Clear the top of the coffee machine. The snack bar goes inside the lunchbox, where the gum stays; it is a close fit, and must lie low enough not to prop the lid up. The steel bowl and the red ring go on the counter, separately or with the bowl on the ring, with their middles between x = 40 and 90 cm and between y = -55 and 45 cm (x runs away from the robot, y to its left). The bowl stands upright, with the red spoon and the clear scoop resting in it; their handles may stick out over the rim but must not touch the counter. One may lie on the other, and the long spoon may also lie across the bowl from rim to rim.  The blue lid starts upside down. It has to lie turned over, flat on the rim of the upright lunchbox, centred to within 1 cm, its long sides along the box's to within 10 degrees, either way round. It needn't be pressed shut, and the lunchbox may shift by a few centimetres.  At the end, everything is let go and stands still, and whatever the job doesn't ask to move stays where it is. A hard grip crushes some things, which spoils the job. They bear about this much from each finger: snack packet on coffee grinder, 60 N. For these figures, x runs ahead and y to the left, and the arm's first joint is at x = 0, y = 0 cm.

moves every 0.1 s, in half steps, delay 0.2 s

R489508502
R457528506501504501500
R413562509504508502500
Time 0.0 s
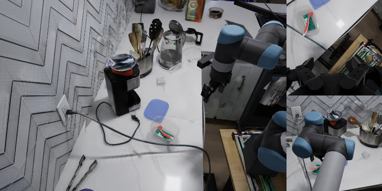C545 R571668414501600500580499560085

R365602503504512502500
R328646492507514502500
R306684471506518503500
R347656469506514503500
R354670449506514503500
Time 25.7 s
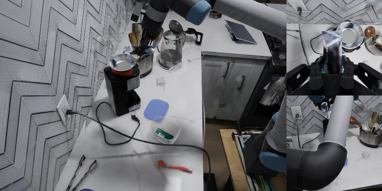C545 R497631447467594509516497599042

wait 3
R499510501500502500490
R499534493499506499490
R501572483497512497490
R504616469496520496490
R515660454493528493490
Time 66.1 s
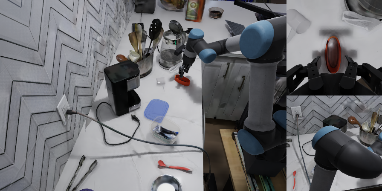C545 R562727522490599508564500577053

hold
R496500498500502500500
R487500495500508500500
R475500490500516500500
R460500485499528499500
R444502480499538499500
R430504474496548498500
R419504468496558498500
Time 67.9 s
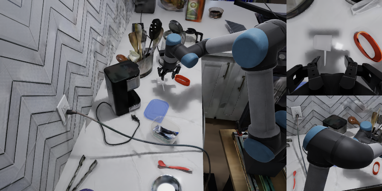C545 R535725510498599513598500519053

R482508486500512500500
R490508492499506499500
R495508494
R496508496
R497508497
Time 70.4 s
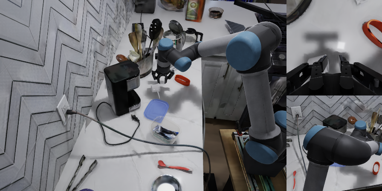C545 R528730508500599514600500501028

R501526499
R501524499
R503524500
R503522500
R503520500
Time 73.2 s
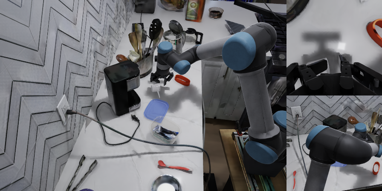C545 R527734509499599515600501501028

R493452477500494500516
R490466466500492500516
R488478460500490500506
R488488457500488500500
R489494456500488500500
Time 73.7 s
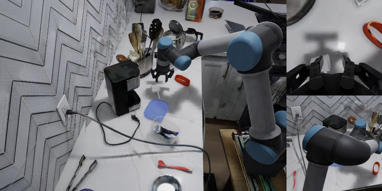C545 R526727507499599514600500503044

R489496458500490500500
R492498461500490500500
R492498464500492500500
R494498473500494500500
R494498476500494500500
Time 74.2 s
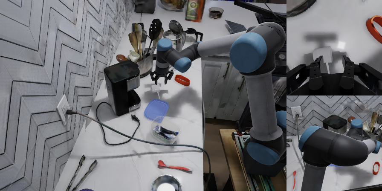C545 R525726501499599514600500509044

R494498478
R494498478500494500500
R494498478
R494498478
R495498480500496500500
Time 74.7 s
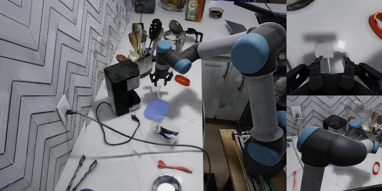C545 R524727498499599514599500512044

R497498481
R498498483500496500500
R497498484
R498498486500496500500
R496496487
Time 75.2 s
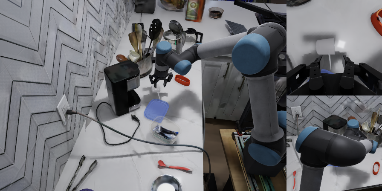C545 R523727495499599514599499514044

R496496487
R498496489500496500500
R498498489
R498498489
R499498487
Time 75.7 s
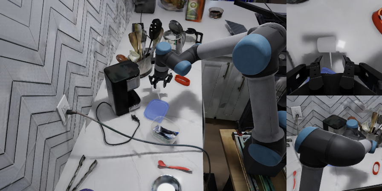C545 R523727494499599514599499515044

R499498487
R499498487499498501500
R498498489
R498498489500496503500
R499498490
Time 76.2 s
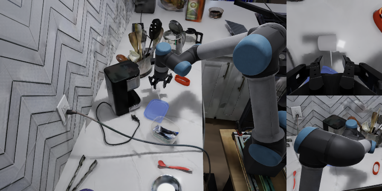C545 R523727493499599513599499516044

R499498493
R499498493
R499498496
R499498496
R499498496
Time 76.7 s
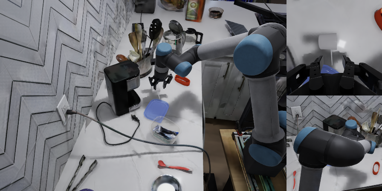C545 R523727492498599513598500518044

hold
hold
hold
hold
hold
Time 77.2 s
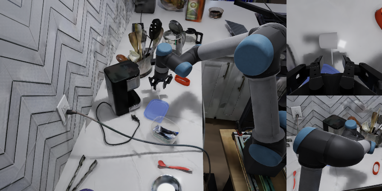C545 R522727491497599513598500518044

hold
R499506499500500497484
R497514497500500497484
R496520496500500497484
R494526497
R496530498500500500494
R496534501
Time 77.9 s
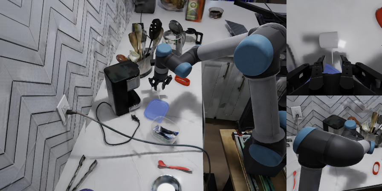C545 R522727491498599514598500518031

R497528500
R499528501
R500528500
R500526500
R501526501
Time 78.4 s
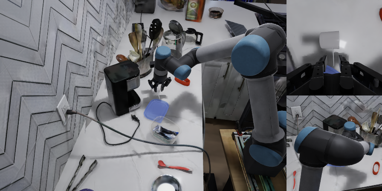C545 R521731491497599514598500518028

R501526501
R501526501
R501524501
R501522501
R501522501
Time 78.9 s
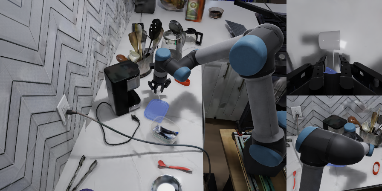C545 R521733491497599514598500518028

R501520501
R501520501
R503520503
R503516503
R503516503
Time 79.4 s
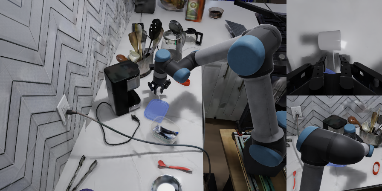C545 R521735491497599514598500518028

R503516503
R501516501
R501516501
R501516501
R501516501
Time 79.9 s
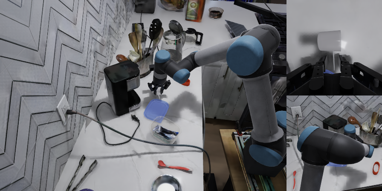C545 R521737491497599514598500518028

R501516501
R504516502
R504516502
R504516502
R504516502
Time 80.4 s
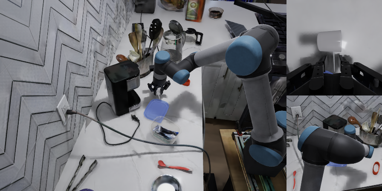C545 R521738491497599514598500518028

R501514501
R501512501
R501510501
R501508501
R501508501
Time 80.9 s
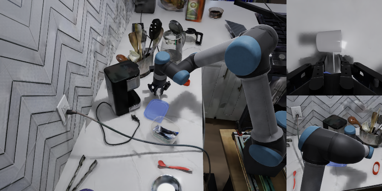C545 R521739492497599514598500518028

R501506501
R501504501
hold
hold
hold
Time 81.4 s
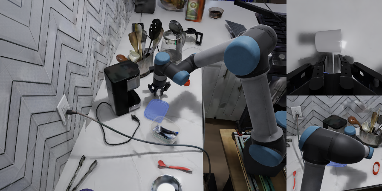C545 R521740492498599513598500518028

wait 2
R500498500500500500472
R500498500500500500472
R500498500500500500472
hold
R500498500500500500483
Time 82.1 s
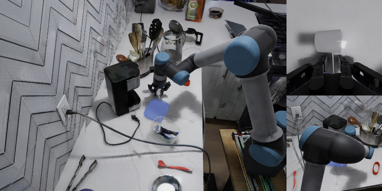C545 R521740492498599513598500518022

hold
hold
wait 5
R499468493
R501438486500498500497
R501414453497486497497
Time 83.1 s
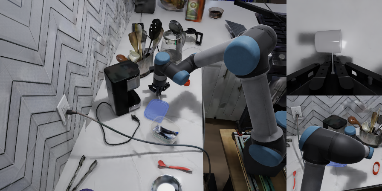C545 R521740492498599513598500518002

R502398422495474494497
R505394393492462491497
R508394372491456490497
R510398359491452490497
R511400352489452488497
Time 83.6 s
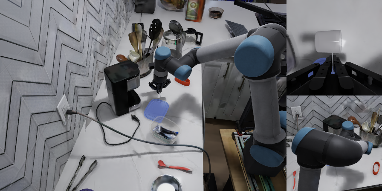C545 R522727484499599512596498527002

R512402349488452490497
R510402348488452490497
R511408355488454490497
R511414363491456490497
R508436398493466493497
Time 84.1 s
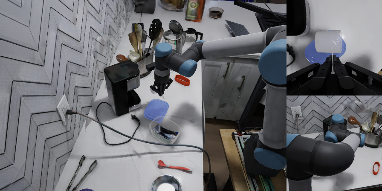C545 R523712463502600506587495550002

R505458434496478496497
R503478462497488497497
R501490480499494499497
R499496490
R499498496
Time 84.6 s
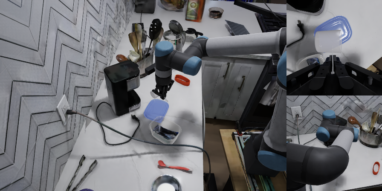C545 R524703449505600503578494563002

hold
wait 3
R495504486500496500497
R482512441496488498497
R464524374494474497497
R452538295489460494497
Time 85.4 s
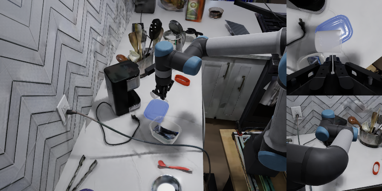C545 R524702447505600503577494564002

R451552220486446491497
R465546262489454491497
R482554219486446488497
R496542290491460490497
R514550247489452488497
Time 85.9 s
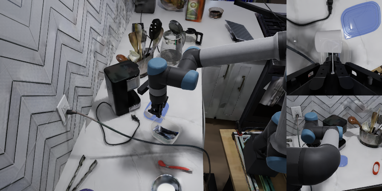C545 R517706419507600499562496578002

R537556210488446487497
R537548261491456487497
R558552242489450485497
R574550252492452485497
R564540309494462487497
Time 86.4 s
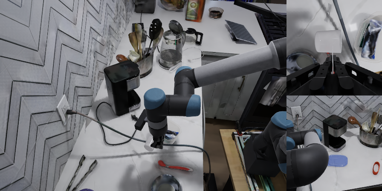C545 R518712380512599496540498592002

R569538326495466488497
R559532368496474490497
R545524410498482491497
R531518445497488494497
R520514471499494496497
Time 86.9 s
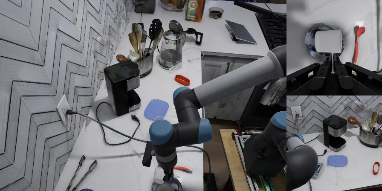C545 R526717351518598496521500598002

R512512486
R509510495
R507510499
R506510500
R504506502
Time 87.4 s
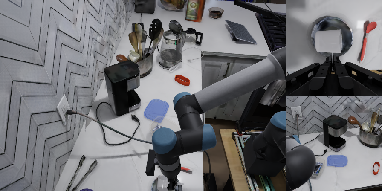C545 R529718346520598496517500599002

R501504501
hold
hold
hold
hold
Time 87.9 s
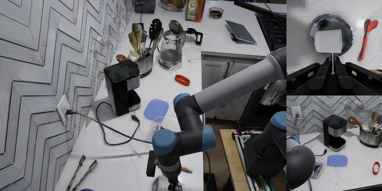C545 R530719346521598496517500599002

R499510499
R499522499
R499534496
R499542496
R500546494
R500548494
R500548494
R500550497
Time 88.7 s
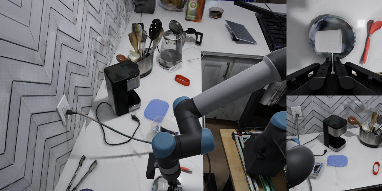C545 R529724346521598496517500598002

R500550497
R500544497
R500534497
R500524497
R500516497
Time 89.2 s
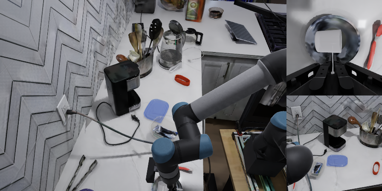C545 R529731345521598496517500598002

R501512499
R501508499500500500519
R501504499500500500519
R501502499500500500519
R500502497500500500519
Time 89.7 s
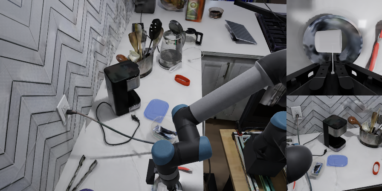C545 R529734345521598496517500598002

R500500497500500500510
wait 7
R499466501
R499434501
R506406533501498510513
R511388563503496519513
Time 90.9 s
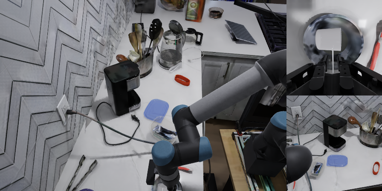C545 R530733345521598496517500598021

R517390587504496526513
R522400602506494530513
R519428580504496526500
R514452557503496519500
R510472534502498511500
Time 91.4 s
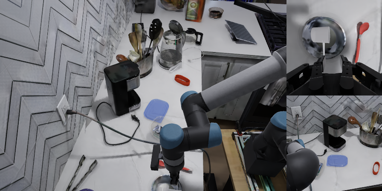C545 R531719353512599498516500599034

R506486519
R502492511
R501496507
R501496504
hold
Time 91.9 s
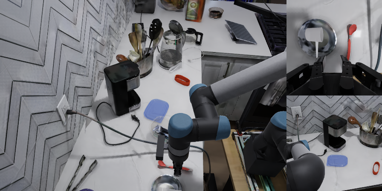C545 R533715359506600499515500599034

hold
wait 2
R501520516
R507560556500498506500
R518596591501498510500
R525604602502498511500
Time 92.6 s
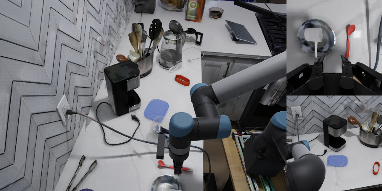C545 R533715360506600499514500599034

R523584582502498509500
R519556553503498506500
R511532530
R506518513
R503510506
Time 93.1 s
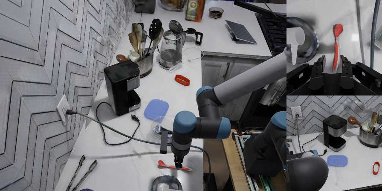C545 R535726372501600500513500599034

R501508501
R501506501
hold
hold
hold
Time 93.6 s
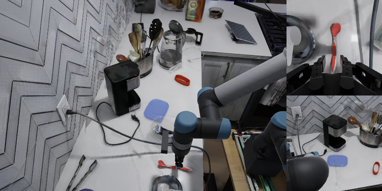C545 R536728373500600500513500599034

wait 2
R500506500499502501500
R499514501499504501500
R500520503499506501500
R498526504500508500500
R500522503500508500500
R499522501500506500500
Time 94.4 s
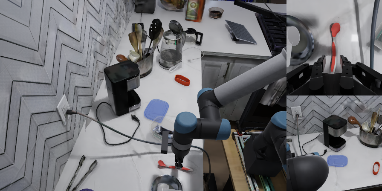C545 R536730373500600500514500599034

R499522501
R499520501
R499520501
R501520501
R501520501
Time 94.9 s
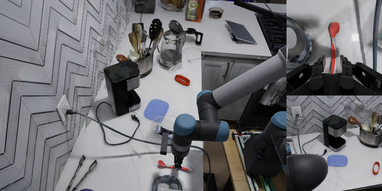C545 R536733374500600500517500599034

R501516501
R500516500
R500514500
R500514500
R500512500
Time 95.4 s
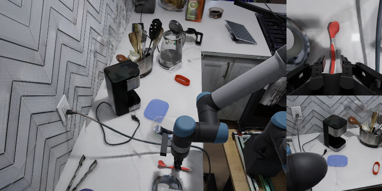C545 R536736374500600500517500599034

R500512500
R500510500
R500508500
R500508500
R500508500
